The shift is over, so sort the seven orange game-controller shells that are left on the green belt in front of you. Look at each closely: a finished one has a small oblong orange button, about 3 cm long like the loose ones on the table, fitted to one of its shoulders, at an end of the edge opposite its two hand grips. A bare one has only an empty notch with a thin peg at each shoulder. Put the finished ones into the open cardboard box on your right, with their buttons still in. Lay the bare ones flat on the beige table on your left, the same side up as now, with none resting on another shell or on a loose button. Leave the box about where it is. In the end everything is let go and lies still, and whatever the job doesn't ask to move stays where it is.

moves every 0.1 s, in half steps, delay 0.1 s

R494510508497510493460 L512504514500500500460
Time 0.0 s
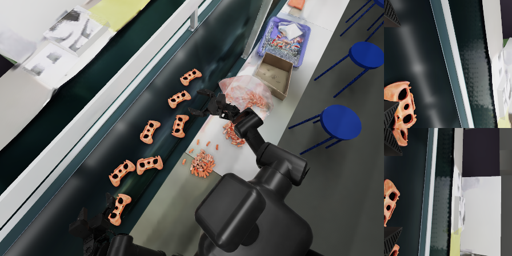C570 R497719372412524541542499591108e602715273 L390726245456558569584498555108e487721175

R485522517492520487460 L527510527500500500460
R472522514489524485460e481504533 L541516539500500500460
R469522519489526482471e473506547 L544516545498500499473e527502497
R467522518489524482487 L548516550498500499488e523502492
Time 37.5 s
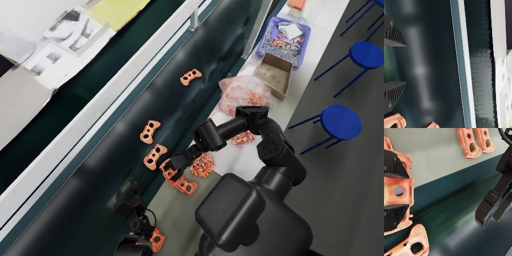C570 R472739270447576461441501581043e578694327 L420731259445558560573499568059e471699135

R507496426502476501490
R510498425500476500490
R507496429500476500490
R510498428500476500490
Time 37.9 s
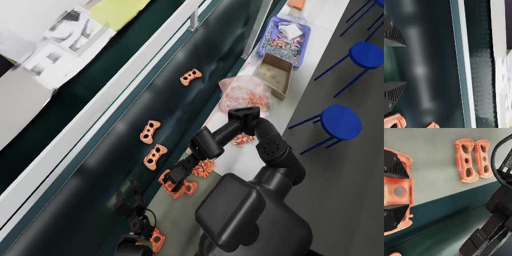C570 R474738255454576453429500570043e570695326 L420731259445558560573499568059e471699135

R508506431500478500490
R510512435500480500490
R507508460500486500490
R504518474500490500490
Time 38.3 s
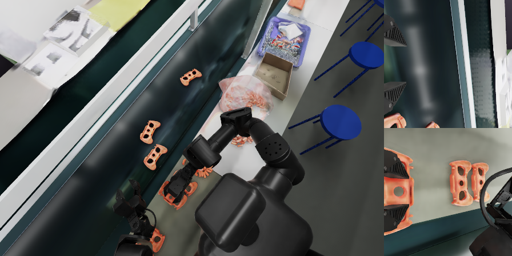C570 R476740241462576446418500558043e563695325 L420731259445558560573499568059e471699135

R501526478500494500490
R508530476498494499490
R503524485
R504524495
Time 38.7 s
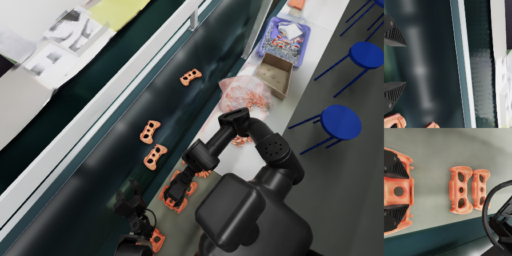C570 R475744238463575445417500555043e562695325 L420731259445558560573499568059e471699135

R504520498
R504518498
R504512498
R504514498
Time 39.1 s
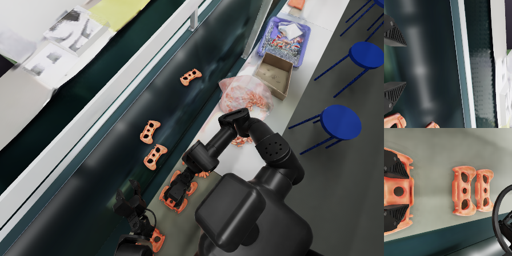C570 R475748238464575445417500555043e563696324 L420731259445558560573499568059e471699135

R504514498
R504516498
R503510500501498498517
R504504498501498498517
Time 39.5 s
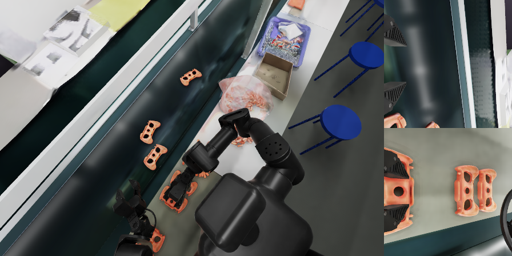C570 R476750238464575445416500555044e563696324 L420731259445558560573499568059e471699135

R500500497500500500514
R500500497500500500506
hold
hold
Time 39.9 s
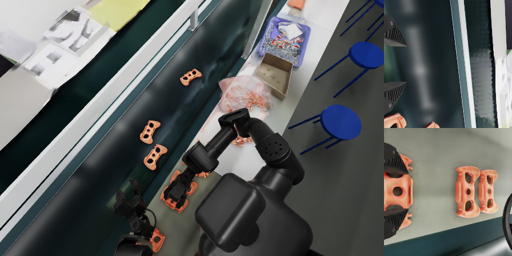C570 R476750238464576445416500555058e563696324 L420731259445558560573499568059e471699135

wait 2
R500480500
R499460502
R492440511498510503500
R487436525496520505500
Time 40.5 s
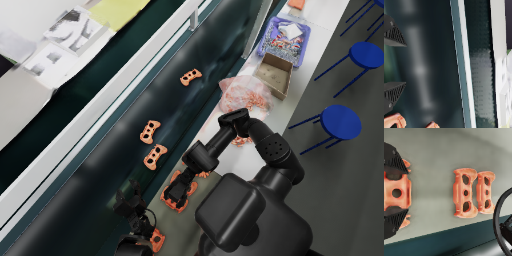C570 R476746238464576446417501556058e562696324 L420731259445558560573499568059e471699135

R487454532496528505500
R483472540496534505500
R488486541492536504500
R488492543492538504500
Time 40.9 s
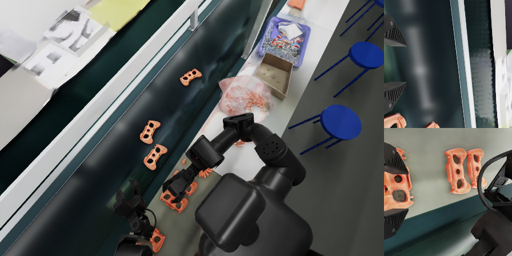C570 R473738246450573454431499572058e568701319 L420731259445558560573499568059e471699135

R490498545495538504500
R489496542495538504500
R491498540495538504500e535522466
R491496540495536504500e531516471
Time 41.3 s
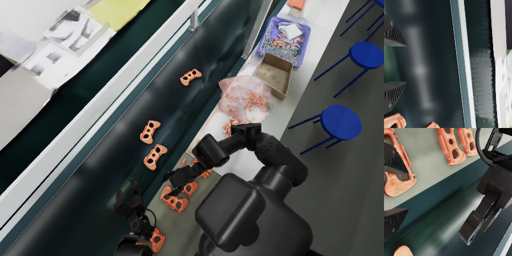C570 R470737256436570468454499589058e577708310 L420731259445558560573499568059e471699135

R489500546496536505500
R487498545496538505500
R489498542496538505500
R489496542496536505500e518516459
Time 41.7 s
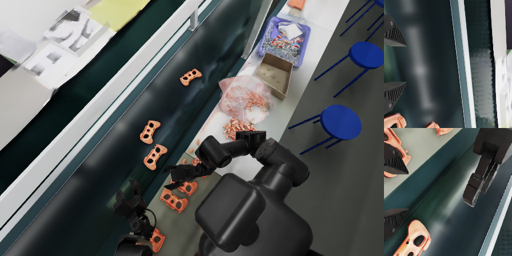C570 R467736266427567486481499598058e582712302 L420731259445558560573499568059e471699135

R489498542496536505500e514512463
R488498543498538506500
R488500543499538504500
R489500542499536504500
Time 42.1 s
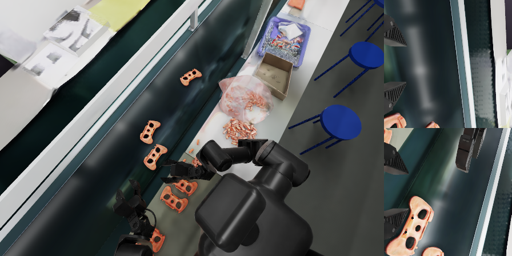C570 R464735276423564507509499600058e585716293 L420731259445558560573499568059e471699135

R488498543498536506500
R490500537499534504500
R493502520499522502500
R493502513499516502500e491502499
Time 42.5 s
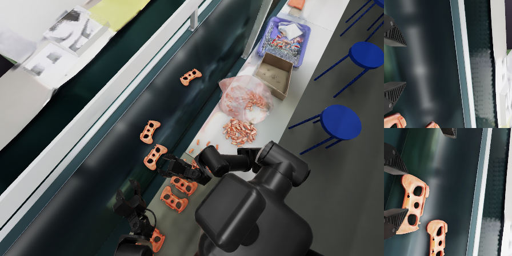C570 R462735285425561527533499594058e584718284 L420731259445558560573499568059e471699135

R495500521500518503500e491500506
R491500519500514503500
R494500515500512503500
R496498509502510501500
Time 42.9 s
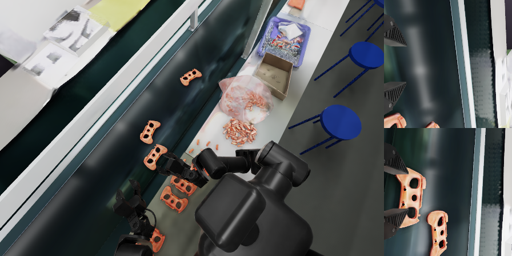C570 R461735289428560535544500590058e582718282 L420731259445558560573499568059e471699135

R497500508500508500500
R496500509499510502500e489498515
R497500515500512503500e489498522
R495500511502508501500
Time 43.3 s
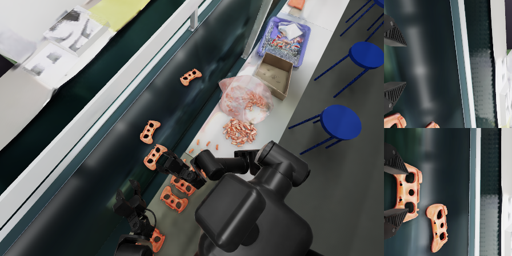C570 R460735292431559542552500585058e581718282 L420731259445558560573499568059e471699135

R498500503
R497498500
hold
hold
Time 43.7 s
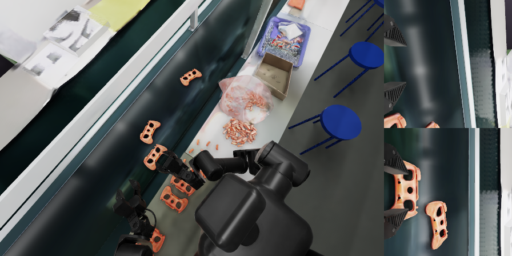C570 R460735293432559543554500584058e580718283 L420731259445558560573499568059e471699135

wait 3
R484508508
R471518516
R461526523
R456530527500498500500e471494536
R460530528e473492540
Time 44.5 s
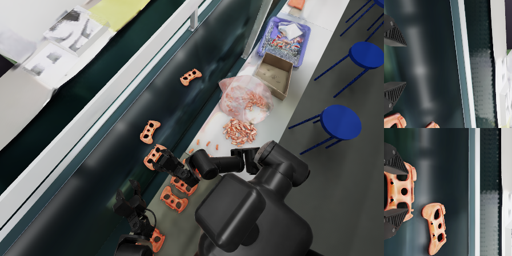C570 R453740296431559543553501585058e576718285 L420731259445558560573499568059e471699135

R465530524
R475532514
R483530510
R490526503e496494519
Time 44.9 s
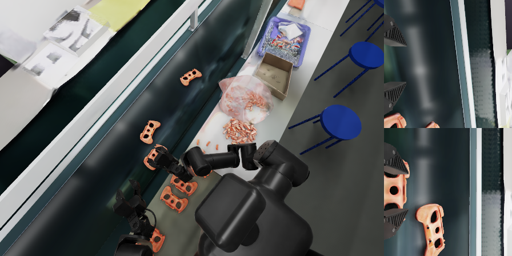C570 R447746300431559543553500585058e572717290 L420731259445558560573499568059e471699135

R494524501e498494520
R499518502
R500510500
R500504500500498500469
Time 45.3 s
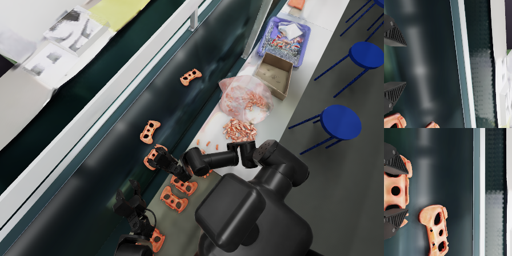C570 R446749300431559543553500585058e571716292 L420731259445558560573499568059e471699135

R500502500500498500469
R500502500500500500477e498494520
R500500500500500500486e496494522
R500484503503498500486
